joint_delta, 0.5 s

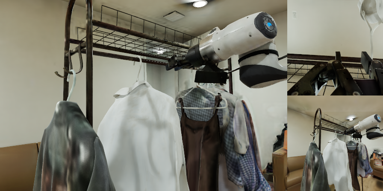R joints 86 -44 -67 -113 -121 134 85, 710 -57 936, 94 -30 -13, 30 95 -3, 40. Camera 335 580 803, 63 -77 4, -77 -64 -2

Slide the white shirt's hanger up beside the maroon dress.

R600540463546522484526499
